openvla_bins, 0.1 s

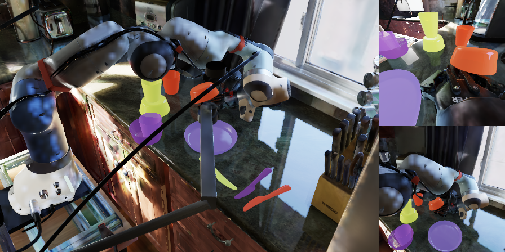R 53 -79 1311, -83 14 54, 40 -52 75, 20. Camera 746, 0 -80 -60

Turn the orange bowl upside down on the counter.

133 129 127 128 128 128 59
